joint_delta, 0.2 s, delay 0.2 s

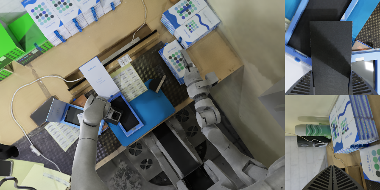R joints -102 3 -15 -128 70 28 -45, 571 -272 180, 88 -32 -35, -32 12 -94, 0. L joints -23 28 137 -78 -8 -15 -53, 584 196 70, 11 7 -99, -52 85 1, 71. Camera 393 86 1403, 10 -7 -99, -57 -82 0

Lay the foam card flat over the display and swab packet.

L507532513545500479500497
